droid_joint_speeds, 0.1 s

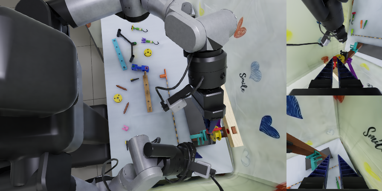R joints -24 -25 9 -135 -2 100 -43, 454 -246 252, 76 -16 -63, -33 -93 -16, 28. L joints -99 37 -52 -74 -75 -66 24, 448 -141 432, 6 -71 -71, -5 70 -71, 15. Camera 254 -169 970, 3 27 -96, 99 -12 0

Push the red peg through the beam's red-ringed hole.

[0.00, 0.00, 0.00, 0.00, 0.00, 0.00, 0.00, 0.72, -0.01, -0.08, 0.03, 0.17, 0.03, 0.00, 0.20, 1.00]
